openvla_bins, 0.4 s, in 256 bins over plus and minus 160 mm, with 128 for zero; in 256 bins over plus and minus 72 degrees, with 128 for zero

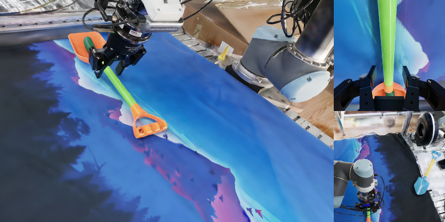R -149 -101 716, -45 47 76, -79 20 -58, 54. Camera 430, 27 -74 -62

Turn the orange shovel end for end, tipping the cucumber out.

128 128 128 128 128 128 40
